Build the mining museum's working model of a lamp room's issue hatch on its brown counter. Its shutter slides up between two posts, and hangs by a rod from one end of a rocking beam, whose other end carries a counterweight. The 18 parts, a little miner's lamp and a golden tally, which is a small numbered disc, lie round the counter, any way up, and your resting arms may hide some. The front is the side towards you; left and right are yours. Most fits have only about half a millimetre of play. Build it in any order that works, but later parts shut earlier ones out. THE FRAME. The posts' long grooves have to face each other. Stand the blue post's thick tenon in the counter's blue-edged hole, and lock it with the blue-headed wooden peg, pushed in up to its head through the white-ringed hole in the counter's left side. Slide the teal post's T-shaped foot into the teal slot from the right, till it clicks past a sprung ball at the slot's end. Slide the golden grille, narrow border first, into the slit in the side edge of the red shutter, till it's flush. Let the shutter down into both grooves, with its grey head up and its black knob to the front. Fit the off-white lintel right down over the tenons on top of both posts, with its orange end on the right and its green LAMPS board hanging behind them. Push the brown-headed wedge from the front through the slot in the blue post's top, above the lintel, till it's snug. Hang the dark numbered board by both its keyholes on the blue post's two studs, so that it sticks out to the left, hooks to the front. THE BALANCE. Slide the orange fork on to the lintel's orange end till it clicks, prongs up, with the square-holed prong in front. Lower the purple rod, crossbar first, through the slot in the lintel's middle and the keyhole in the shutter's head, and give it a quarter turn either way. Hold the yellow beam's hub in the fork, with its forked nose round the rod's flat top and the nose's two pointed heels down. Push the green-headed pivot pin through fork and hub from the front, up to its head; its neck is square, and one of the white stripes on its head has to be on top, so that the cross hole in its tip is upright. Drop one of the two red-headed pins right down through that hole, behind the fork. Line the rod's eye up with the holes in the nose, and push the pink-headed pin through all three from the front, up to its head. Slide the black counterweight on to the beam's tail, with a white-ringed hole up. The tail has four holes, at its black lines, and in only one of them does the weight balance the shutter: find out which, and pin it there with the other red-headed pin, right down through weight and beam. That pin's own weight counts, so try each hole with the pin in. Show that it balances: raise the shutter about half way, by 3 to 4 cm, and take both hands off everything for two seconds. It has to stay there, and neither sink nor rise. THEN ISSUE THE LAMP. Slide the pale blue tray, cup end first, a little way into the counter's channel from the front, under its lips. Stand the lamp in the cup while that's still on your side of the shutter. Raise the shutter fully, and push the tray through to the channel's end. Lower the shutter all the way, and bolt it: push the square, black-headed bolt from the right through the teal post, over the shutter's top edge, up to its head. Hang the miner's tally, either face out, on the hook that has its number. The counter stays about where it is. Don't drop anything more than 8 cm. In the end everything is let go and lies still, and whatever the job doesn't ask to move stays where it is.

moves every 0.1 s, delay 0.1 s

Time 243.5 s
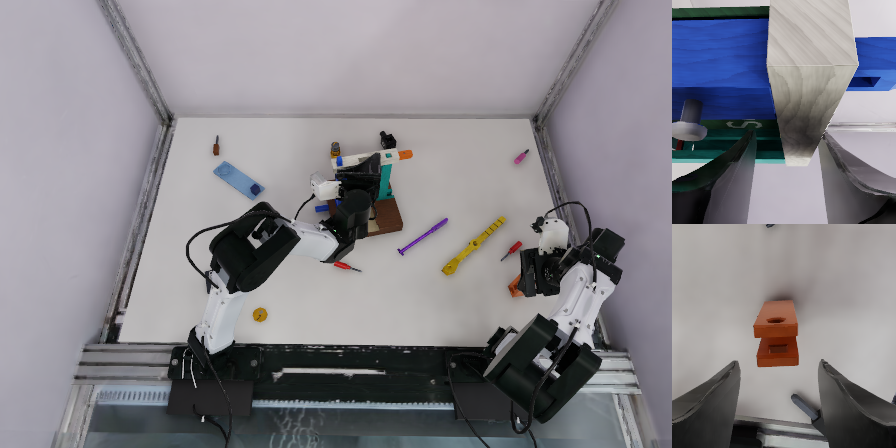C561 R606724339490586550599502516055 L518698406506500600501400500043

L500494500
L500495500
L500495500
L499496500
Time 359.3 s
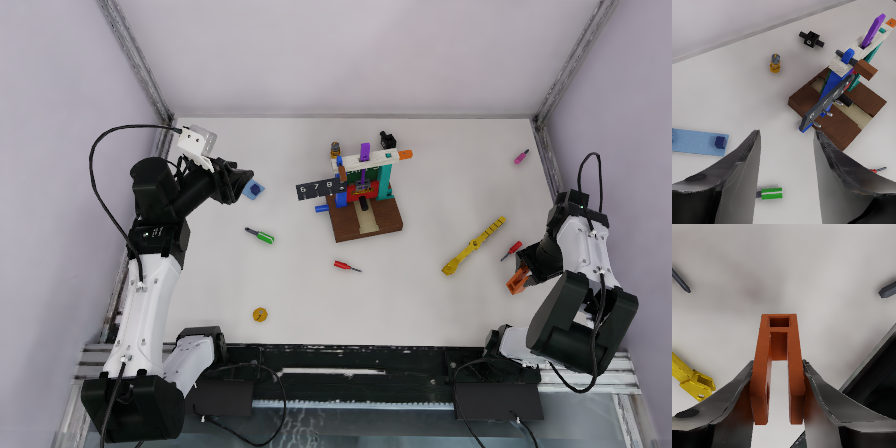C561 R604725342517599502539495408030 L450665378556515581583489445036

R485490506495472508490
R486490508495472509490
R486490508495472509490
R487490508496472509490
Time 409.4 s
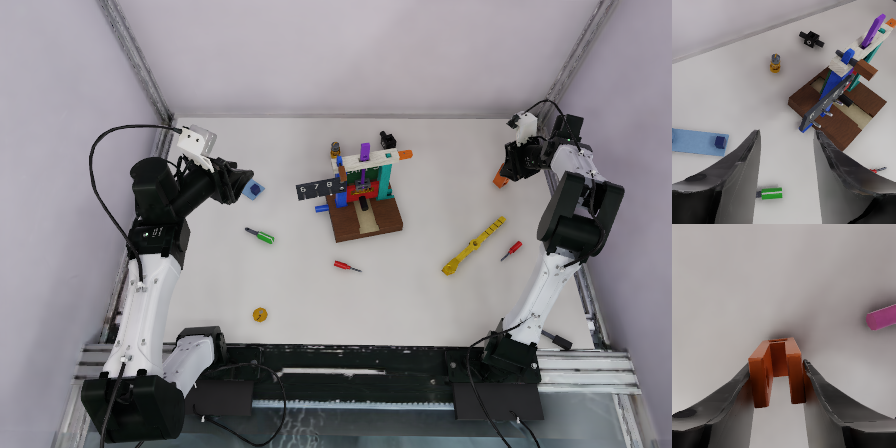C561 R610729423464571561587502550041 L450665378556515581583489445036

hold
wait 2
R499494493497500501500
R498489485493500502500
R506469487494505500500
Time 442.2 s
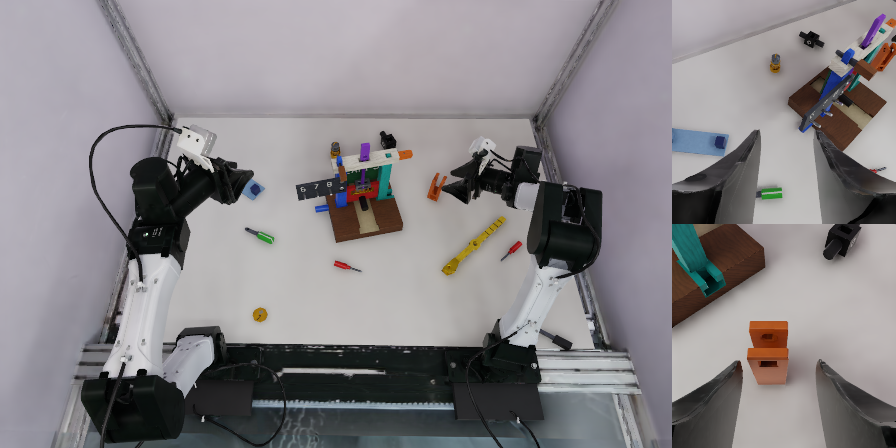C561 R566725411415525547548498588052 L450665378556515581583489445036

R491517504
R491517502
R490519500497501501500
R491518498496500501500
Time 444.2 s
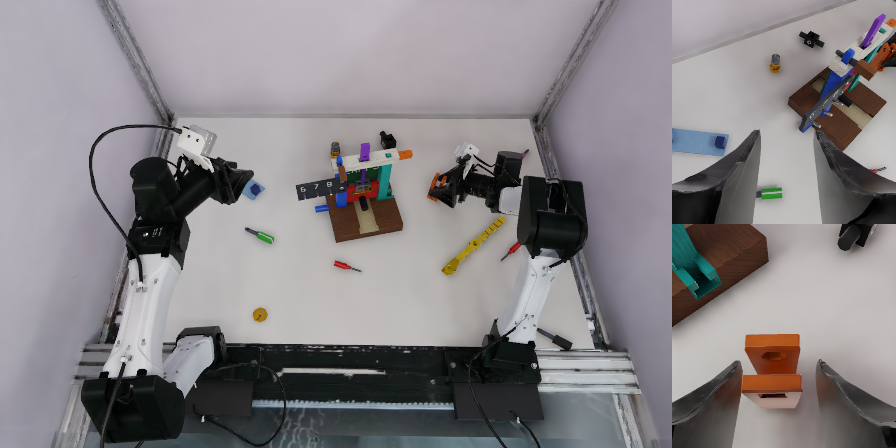C561 R561733412415525546548501588052 L450665378556515581583489445036

hold
R500500500500500500460
R500500500500500500460
R500500500500500500460
R500500500500500500472
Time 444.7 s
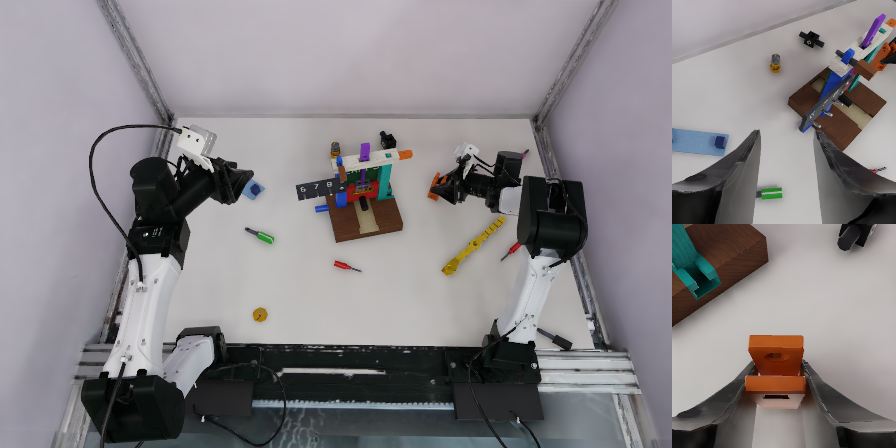C561 R561733412415525546548501588029 L450665378556515581583489445036

R500500500500500500472
R500500500500500500472
R502495500497502499490
R504490500494505499490
R507475507494511497490
R510460514494517495490
R511454519495522494490
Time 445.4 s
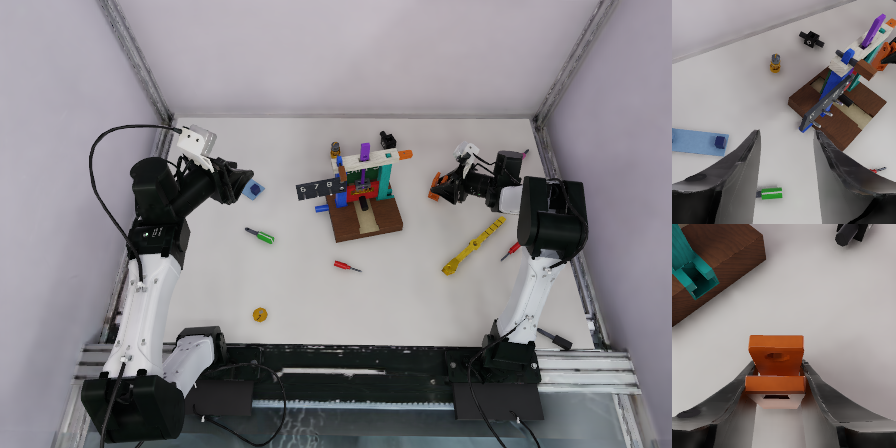C561 R561732412417529549552504585029 L450665378556515581583489445036

R510449523498525494490
R511448525500528495490
R512451524501530497490
R514449522502532498490
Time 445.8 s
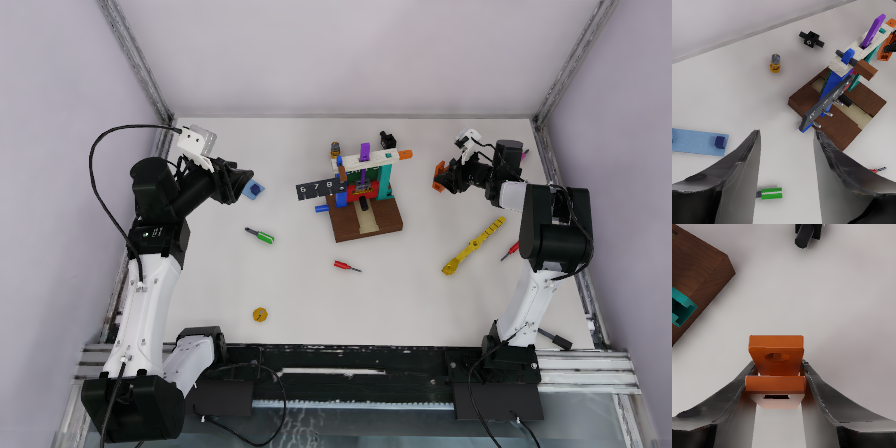C561 R563724417431537563569505572029 L450665378556515581583489445036

R514447520503533500490
R509442514505532500490
R504440508506531501490
R494435499508530501490
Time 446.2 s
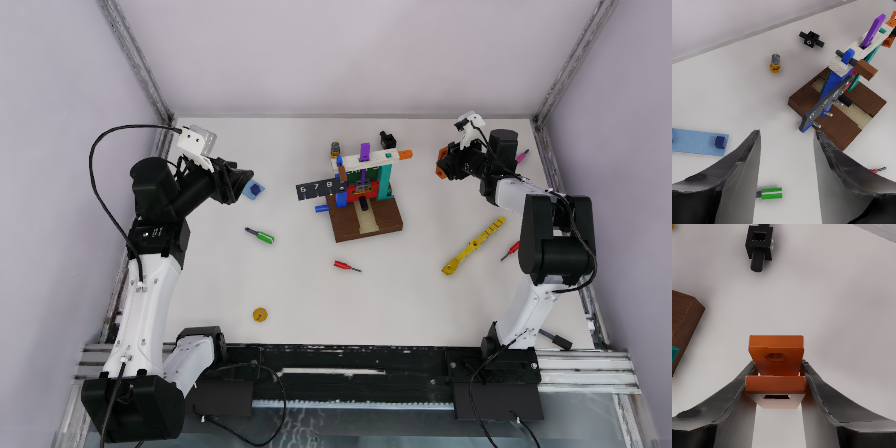C561 R564714421452539578586504551029 L450665378556515581583489445036

R487431491510531502490
R478431483511525503490
R472432478512520504490
R482448483510515504490
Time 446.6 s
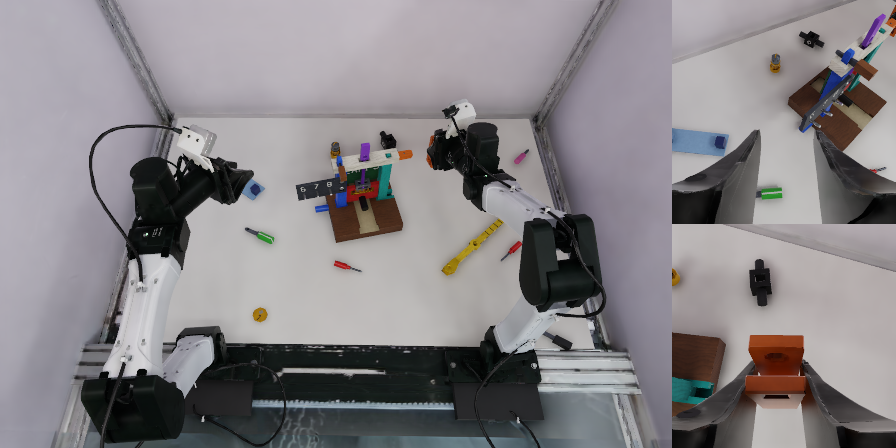C561 R554698418468533589594501534029 L450665378556515581583489445036

R494465490507511503490
R503480496504509502490
R506486498503507501490
R501484497504505502490
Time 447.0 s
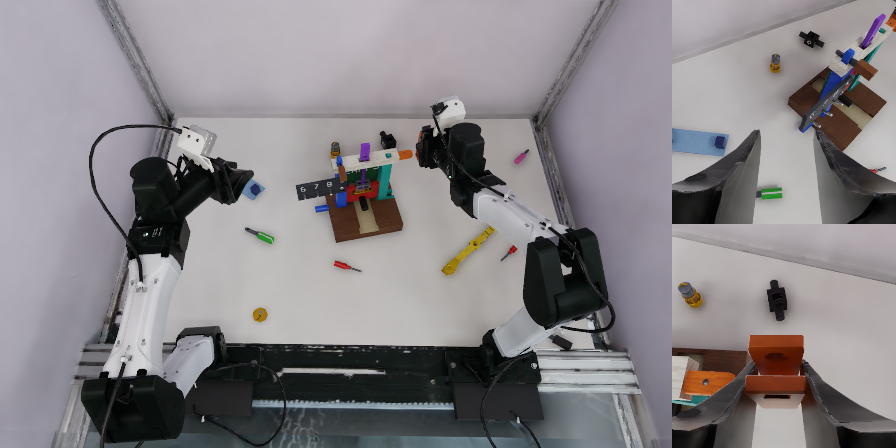C561 R547691415473529592596501528029 L450665378556515581583489445036

R498482497505503502490
R496481497505502502490
R498480498505502502490
R502480499505503502490
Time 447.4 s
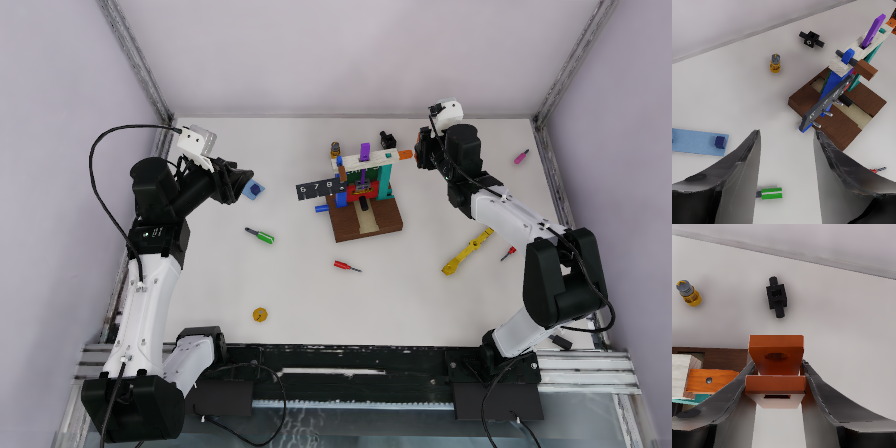C561 R546692414474530592596500527029 L450665378556515581583489445036

R504480499505503502490
R504480500505503502490
R503479500505503502490
R503479500506503502490
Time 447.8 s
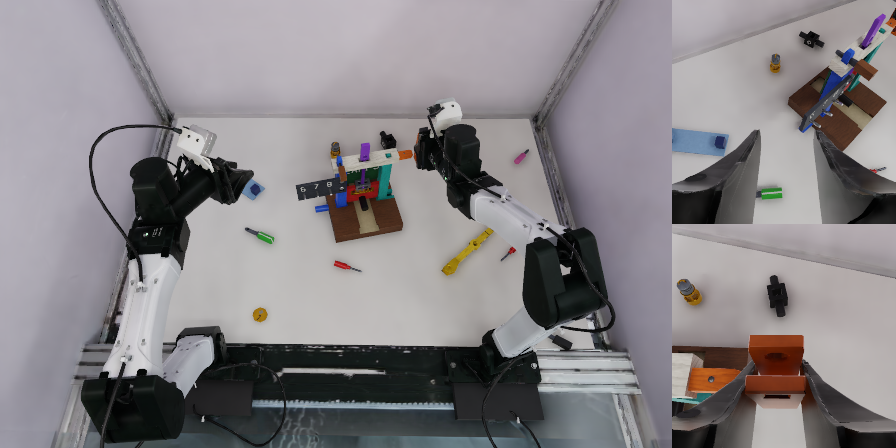C561 R546692414475531592596500526029 L450665378556515581583489445036

R503480500505502502490
R502481500505501502490
R501486500504501502490
R500492502
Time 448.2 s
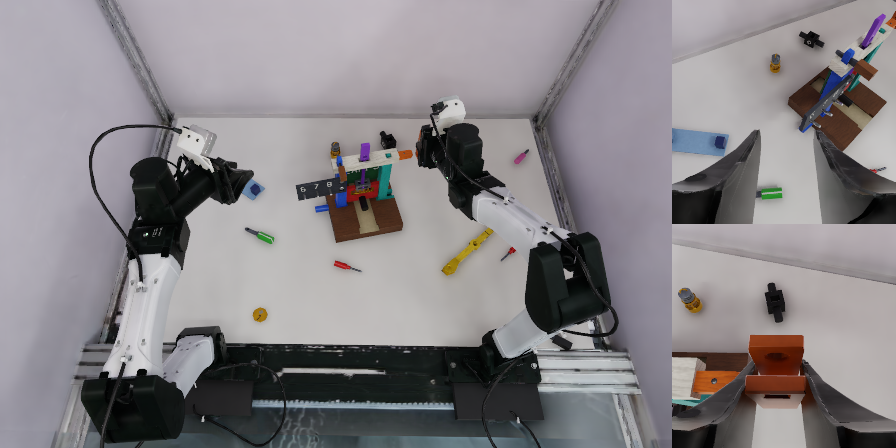C561 R547688414476527593597501524029 L450665378556515581583489445036

R500497502
R499499502
R499499502
hold
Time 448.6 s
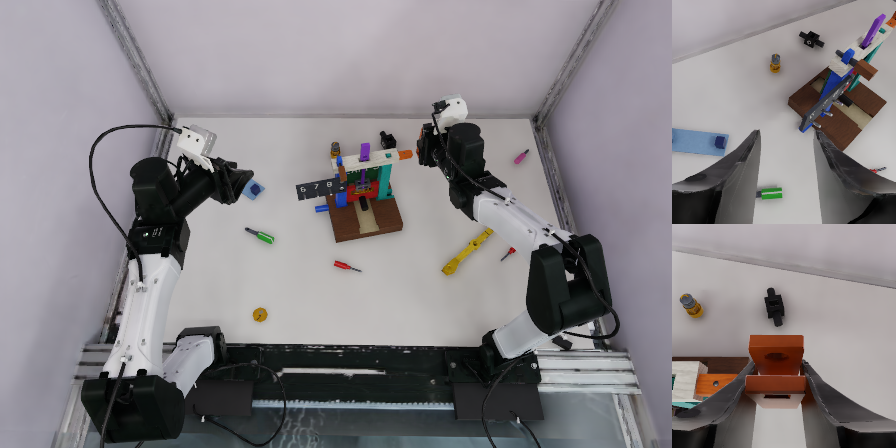C561 R547687414477526594597501524029 L450665378556515581583489445036

hold
hold
R499502501
R499502501
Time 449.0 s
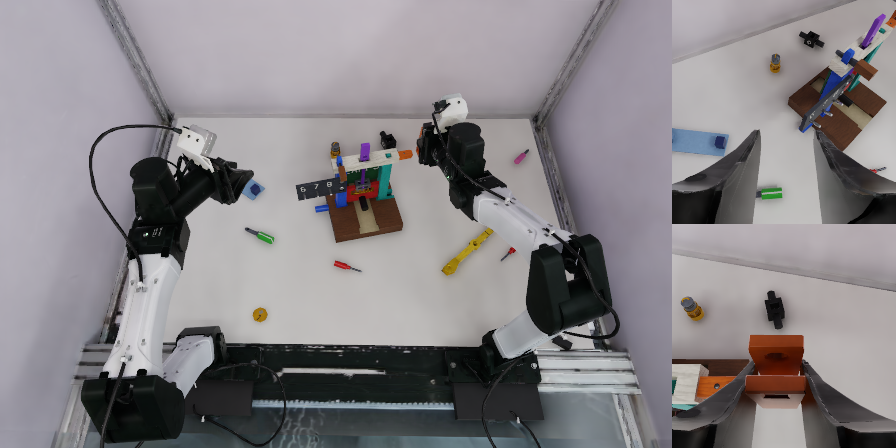C561 R547686414477525594597501524029 L450665378556515581583489445036

R499502500
R499502500
R500502500
R500502500
R500502500
R499502500
R500502500
R498501500
R496500499
R493501499
R491501498
R494502499
R496502500
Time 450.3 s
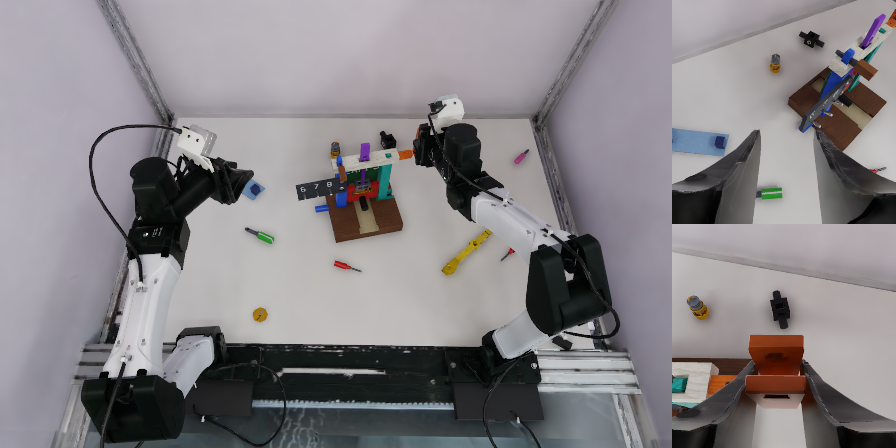C561 R544686413475525594597501525029 L450665378556515581583489445036

R498502501
R498502501
R496502501
R497501501
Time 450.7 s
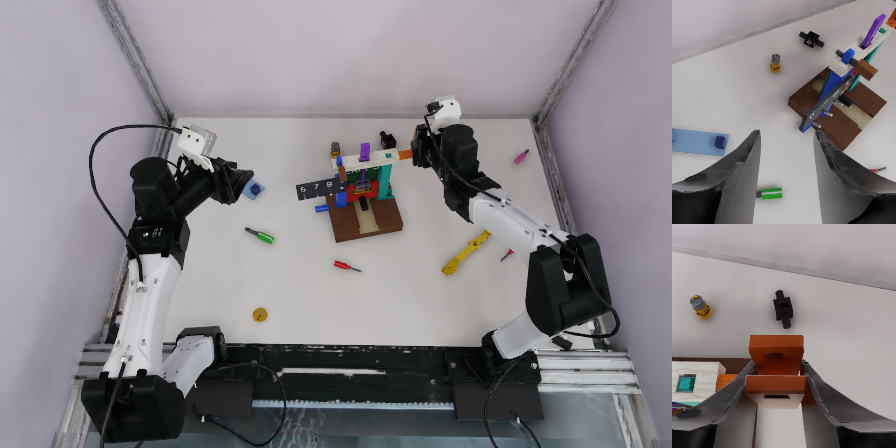C561 R543687413476525594597501525029 L450665378556515581583489445036

R499501501
hold
hold
hold
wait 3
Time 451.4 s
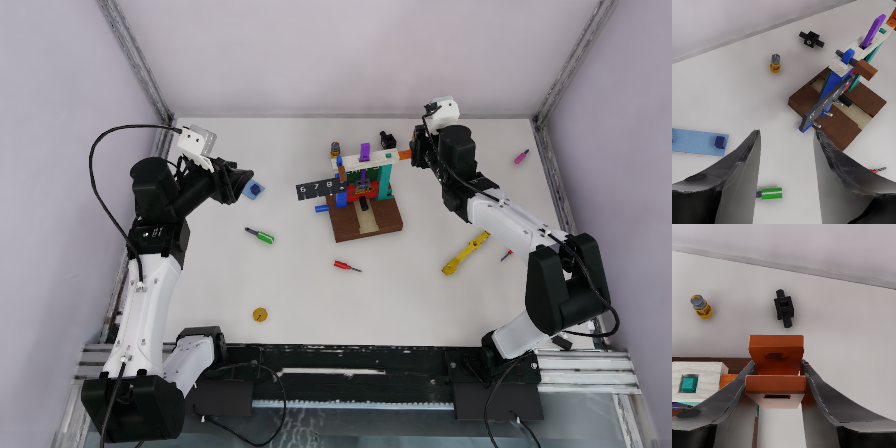C561 R543687413476525594597501524029 L450665378556515581583489445036

hold
hold
hold
hold
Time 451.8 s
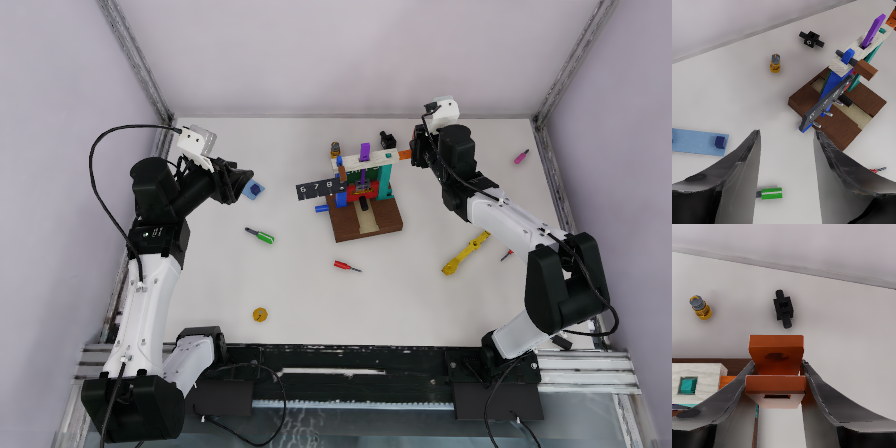C561 R543687413477525594597501524029 L450665378556515581583489445036

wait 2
R498500499
R497500499
R496500499
R495500498
R495500498
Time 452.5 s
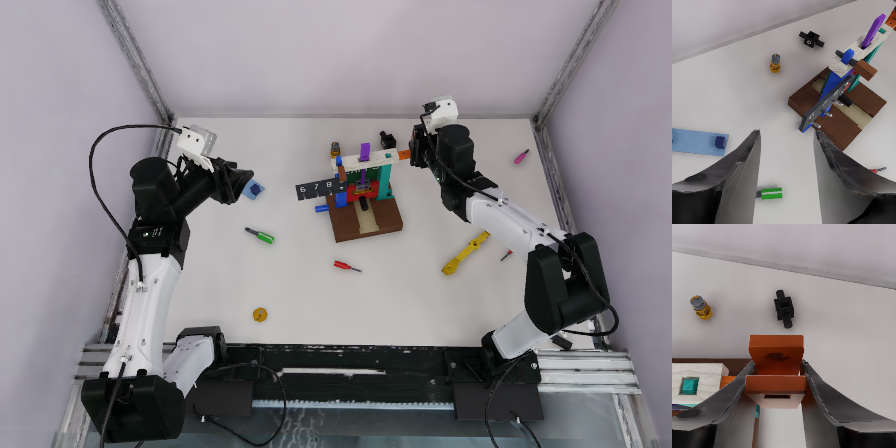C561 R542687413477526594597501524029 L450665378556515581583489445036

R494499498500499500490
R493499498
R491499498
R492499498
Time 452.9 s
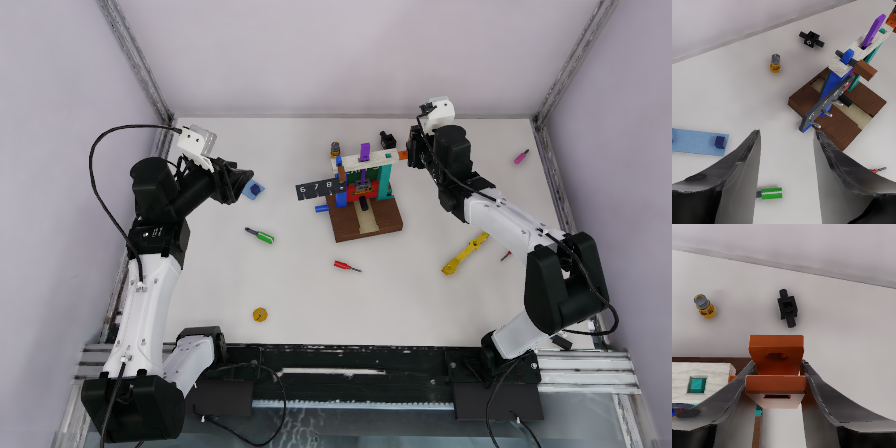C561 R540687412476526594597501524029 L450665378556515581583489445036

R492499498
R492499499
R493499499
R492499499
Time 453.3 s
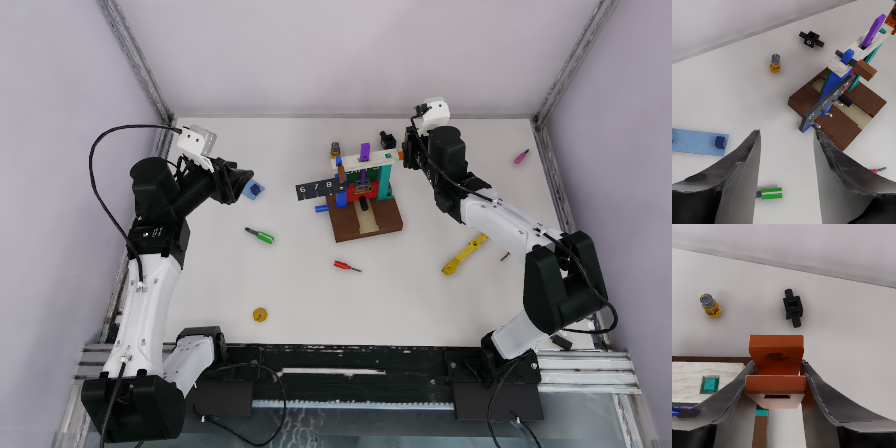C561 R538687412477526594597500524029 L450665378556515581583489445036

R490500497
R489500497
R487500496
R485500496499497502490
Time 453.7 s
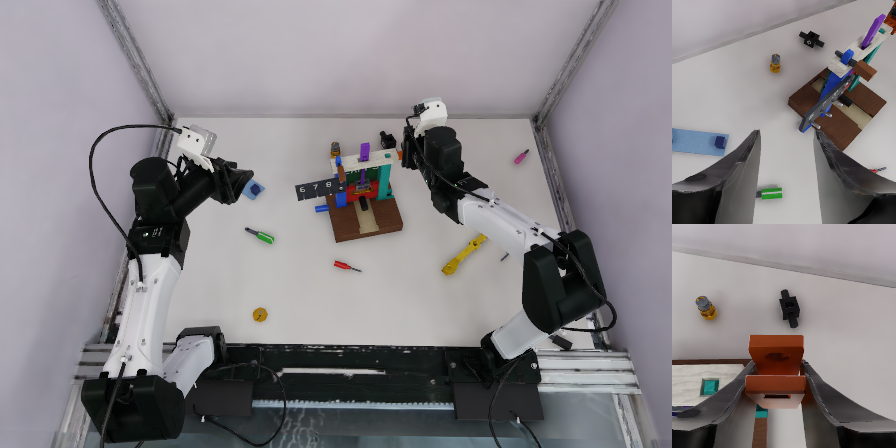C561 R538687412480526595598499521029 L450665378556515581583489445036

R483500496499496502490
R483499496499495503490
R481499495499494504490
R482499495500494504490
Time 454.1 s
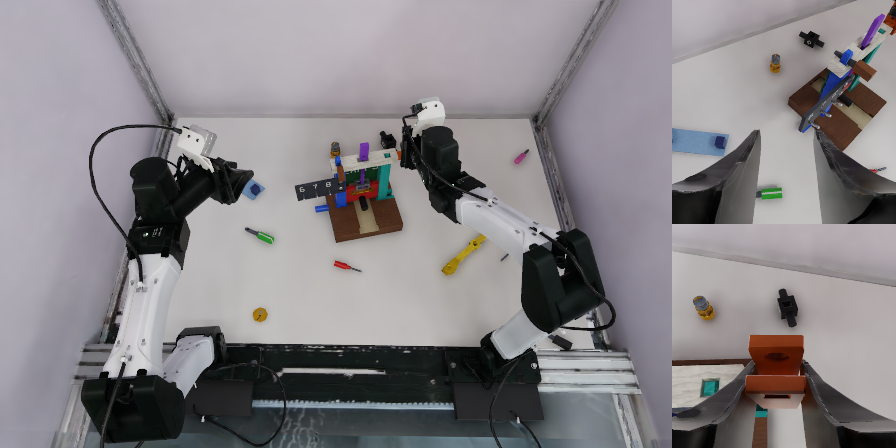C561 R537687412481526595598498520029 L450665378556515581583489445036

R482499495500494504490
R482499495500494504490
R482499495500493504490
R482499495500493504490
R482499495500493504490
R482499495500494504490
R483499496500494504490
R484498496500495504490
R484497496500495504490
R483496496501496505490
R482495496501496505490
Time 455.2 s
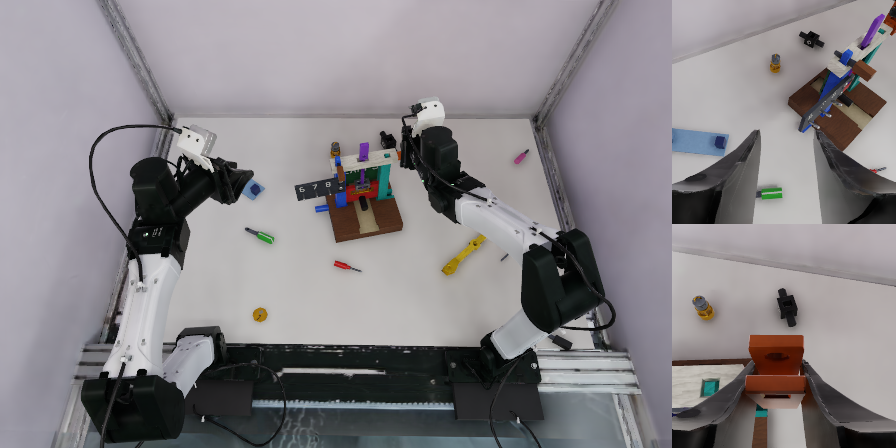C561 R537687412482526595598498519029 L450665378556515581583489445036

R482495496501496505490
R482495496501495505490
R482495496501495505490
R482495496501495505490
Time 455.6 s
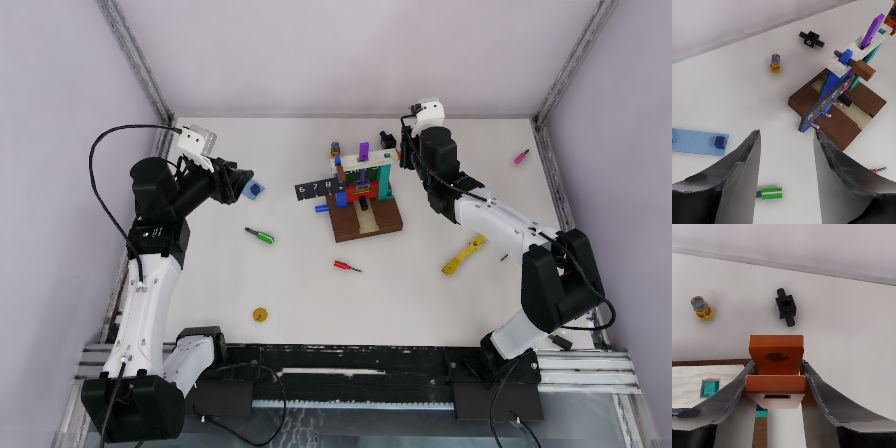C561 R537687412483526595598498518029 L450665378556515581583489445036

R482495496501495505490
R482495496501494505490
R482495496501494505490
R482495496501494505490
R483494497501495505490
R484493498501495505490
R485493499502495506490
R486492500502496506490
R486492500502496506490
R486492500502496506490
R486492500502496506490
R486492500502496506490
R486492500502496506490
R486492500502495506490
R486492500502495506490
R486492500502495506490
R487492500502495506490
R488492500502495506490
R489492500502495507490
R490492501502494507490
R490492501502494507490
R490492500502494507490
R490492500502495507490
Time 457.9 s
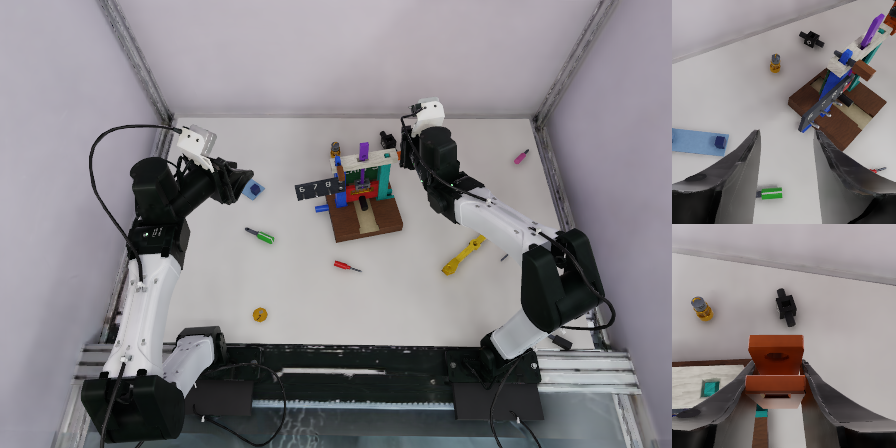C561 R537687412483526595598498518029 L450665378556515581583489445036

R490492500502495507490
R490492500502495507490
R490492500502495507490
R490492500502495506490
R490492500502495506490
R488493500502494507490
R487493499501492507490
R485494498501491507490
R484495498501490507490
R482495497500490507490
R481496496500489507490
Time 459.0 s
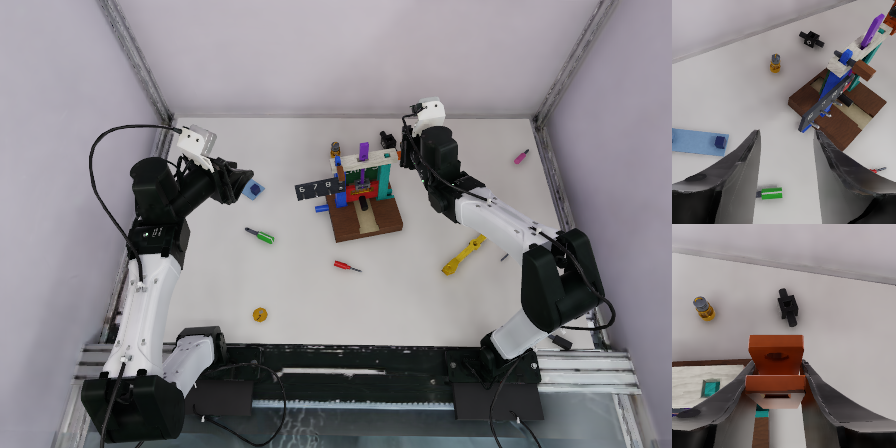C561 R537687412481526595598499520029 L450665378556515581583489445036

R482496496500490506490
R493496499501495503490
R494496499501495503490
R494496499501495503490
R494496499501495503490
R494496499501495503490
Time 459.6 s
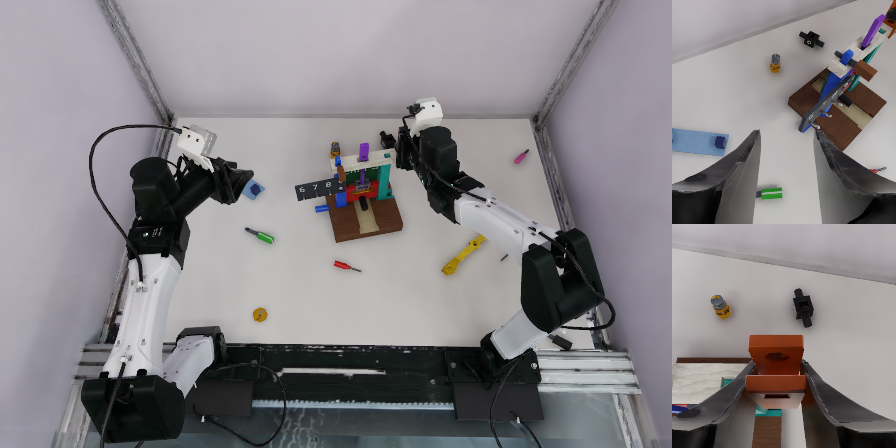C561 R534687411476526593597503524029 L450665378556515581583489445036

R494496499501495503490
R494496499501496503490
R494496499501496502490
R494496499501497502490
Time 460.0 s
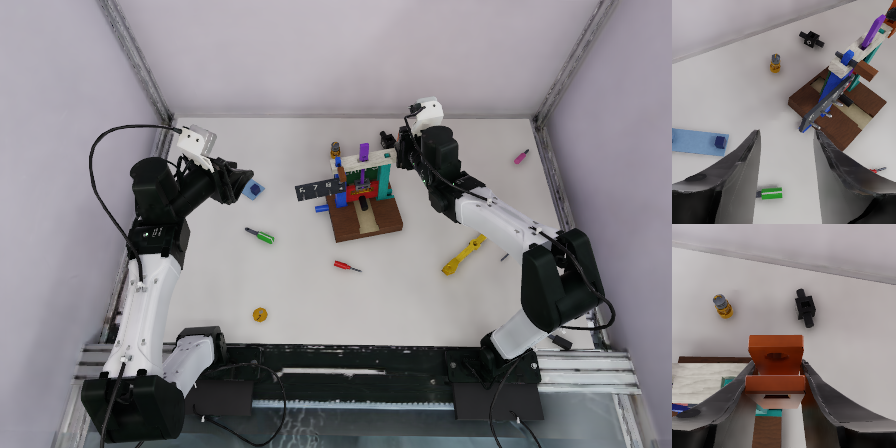C561 R534687411474526593597503526029 L450665378556515581583489445036

R494496499501497502490
R494496499501498502490
R494497498501498502490
R497498499500499501523
R500500500500500500523
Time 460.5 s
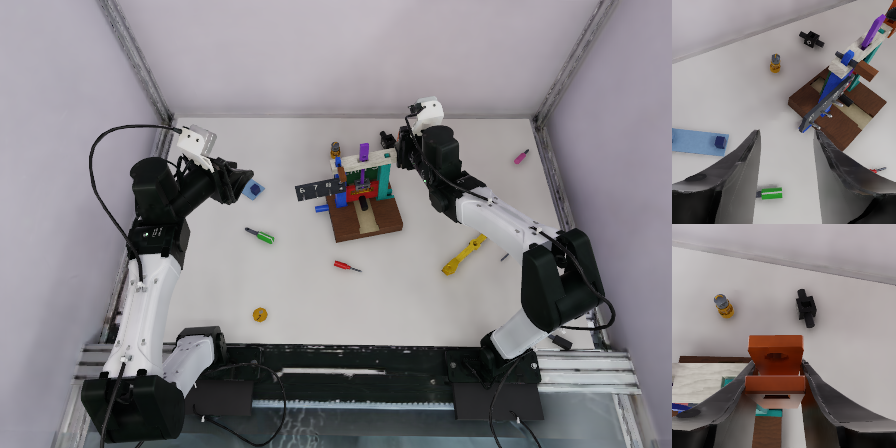C561 R534687411474526593596503526029 L450665378556515581583489445036

R501501500499501499522
R511503502500506496500
R512503503500506496500
R512503503500506496500
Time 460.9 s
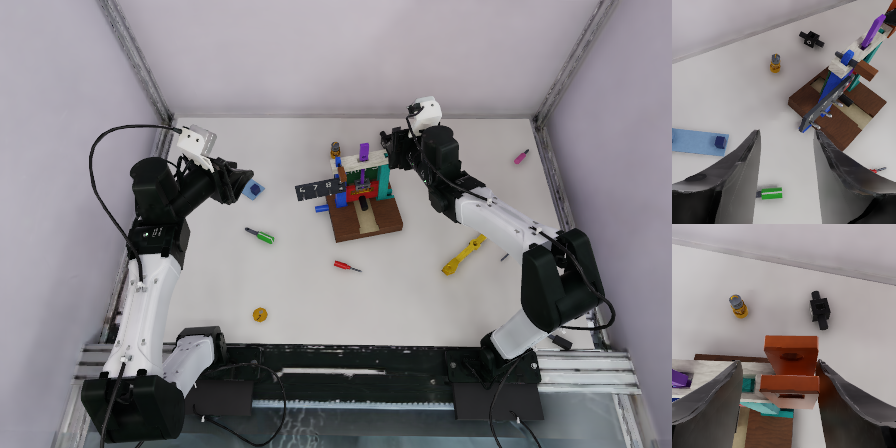C561 R531686411469525592595507531052 L450665378556515581583489445036

R512503503500506495500
R512503503500506495500
R512503503500506495500
R511503503500506495500
R511503503500506496500
R511503503500506496500
R511503503499505496500
R510503502499505496500
R509503502499504497500
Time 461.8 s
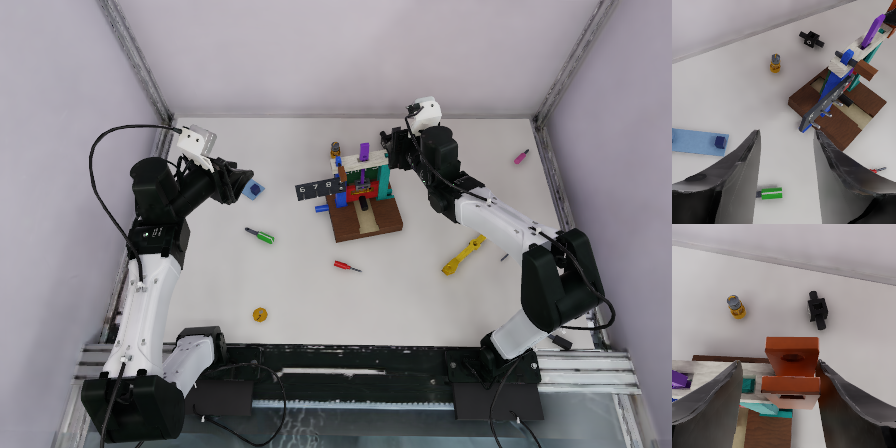C561 R531686411470525592595506529052 L450665378556515581583489445036

R508503501499503497500
R507504501499502498500
R505504500
R504503500
